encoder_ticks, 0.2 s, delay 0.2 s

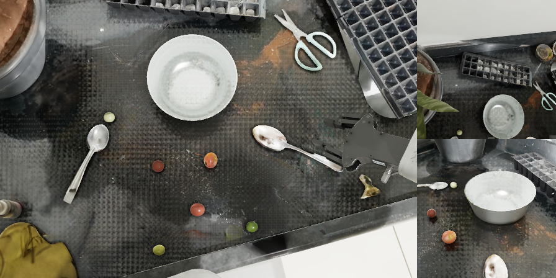R joints -21 110 -61 -91 -98 -87 93, 255 -273 96, 53 57 -63, 74 -68 1, 34. L joints -157 -66 84 -56 141 87 -172, 386 51 483, 26 -29 -92, -20 -95 24, 62. Camera 144 -33 873, 19 -7 -98, -25 -97 2
1810,3301,1357,1018,935,1053,3107,34,264,1293,3006,1406,3655,3040,95,62

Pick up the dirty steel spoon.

1789,3288,1328,1093,948,1039,2989,34,186,1254,2972,1221,3603,2914,117,62
